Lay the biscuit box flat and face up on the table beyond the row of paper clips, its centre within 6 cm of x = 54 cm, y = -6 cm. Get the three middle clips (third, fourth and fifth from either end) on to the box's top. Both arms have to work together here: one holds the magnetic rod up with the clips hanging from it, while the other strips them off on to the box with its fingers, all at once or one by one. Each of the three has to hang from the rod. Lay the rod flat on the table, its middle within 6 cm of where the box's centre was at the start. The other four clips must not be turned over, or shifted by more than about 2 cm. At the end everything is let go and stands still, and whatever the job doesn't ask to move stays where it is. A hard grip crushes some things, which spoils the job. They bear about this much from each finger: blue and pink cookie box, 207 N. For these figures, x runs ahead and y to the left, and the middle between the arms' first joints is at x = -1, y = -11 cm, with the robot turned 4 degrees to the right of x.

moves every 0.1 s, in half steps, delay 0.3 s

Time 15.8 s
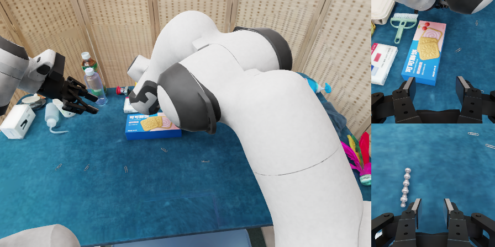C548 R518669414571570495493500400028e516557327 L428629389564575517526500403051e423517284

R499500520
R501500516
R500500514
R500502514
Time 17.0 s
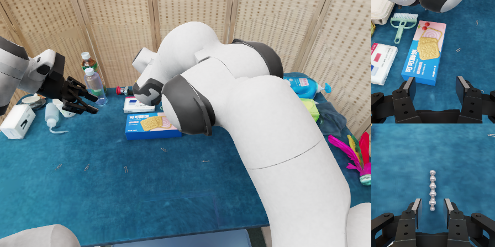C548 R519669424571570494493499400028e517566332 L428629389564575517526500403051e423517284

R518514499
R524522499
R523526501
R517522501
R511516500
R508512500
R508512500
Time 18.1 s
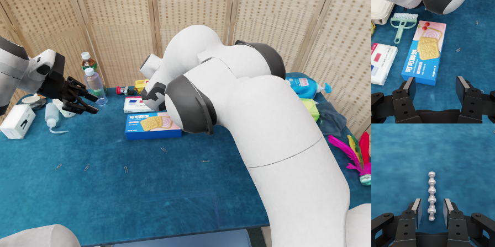C548 R526676423571570494493499400028e518567333 L428629389564575517526500403051e423517284

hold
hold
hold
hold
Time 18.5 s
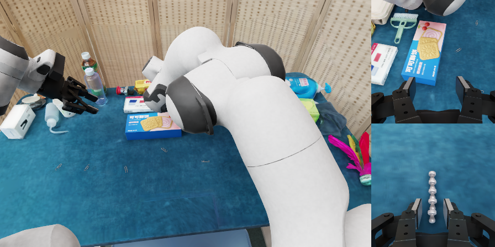C548 R527678423571570494493499400028e518567333 L428629389564575517526500403051e423517284

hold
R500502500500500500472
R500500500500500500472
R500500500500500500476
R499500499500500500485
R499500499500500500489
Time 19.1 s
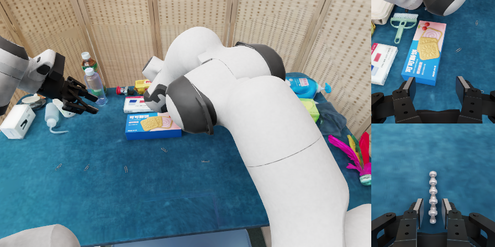C548 R527678423571570494493499400015e518567333 L428629389564575517526500403051e423517284

R500500500500500500489
R500488500500500500489
R499478499
R500448497
R500428497
R500418497
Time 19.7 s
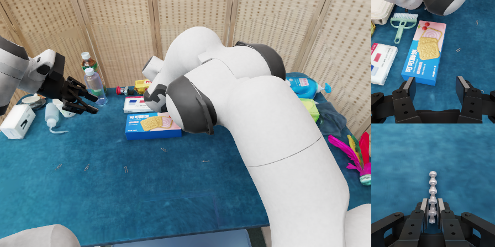C548 R527676424571570495493500400011e519565332 L428629389564575517526500403051e423517284

R501422499
R503448497
R501466499
R500488497
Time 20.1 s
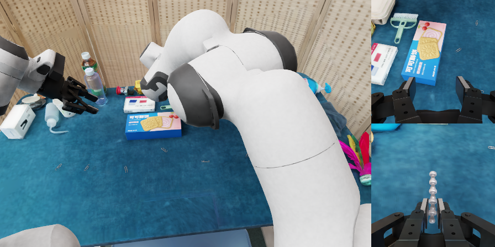C548 R526661424571571495493500400011e520559330 L428629389564575517526500403051e423517284

R501496499
hold
hold
hold
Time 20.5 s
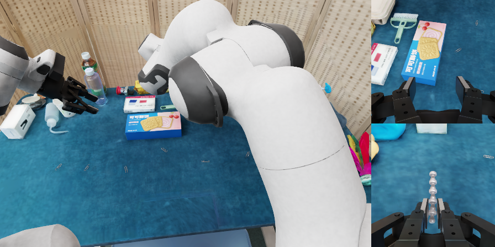C548 R526657424571570495493500400011e520556328 L428629389564575517526500403051e423517284

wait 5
R497500494498498504490
R499500490497494508490
R496502479492488518490
R498504472486486524490
